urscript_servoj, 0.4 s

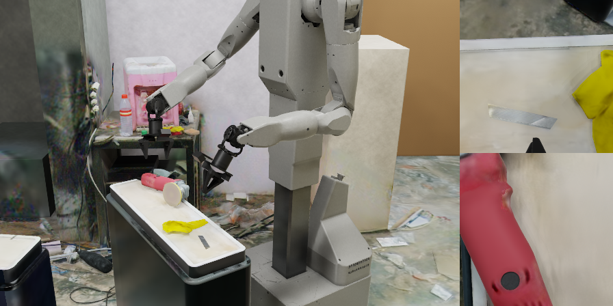R joints -15 -43 39 85 18 -14 56, 537 -239 837, 18 36 -91, 98 -4 18, 89. L joints -5 2 -3 -96 2 54 -4, 560 209 860, 59 2 -80, -2 -100 -4, 0. Torso joints -135. Base. Camera 1322 1561 1559, -50 -79 -34, -84 54 0
servoj([-0.2693, -0.7527, 0.6769, 1.4812, 0.3169, -0.2503, 0.9701]) # right
rq_move(2) # right
servoj([-0.0914, 0.0379, -0.0558, -1.6715, 0.0434, 0.9427, -0.0685]) # left
rq_move(255) # left
set_torso([-0.135])
set_base([0.000, 0.000, 0.0000])

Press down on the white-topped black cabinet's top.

servoj([-0.3573, -0.7497, 0.7769, 1.4207, 0.3919, -0.1167, 1.0872]) # right
servoj([-0.0878, 0.0875, -0.1520, -1.6642, 0.2803, 0.9477, -0.2335]) # left
set_base([0.000, 0.000, 0.0001])
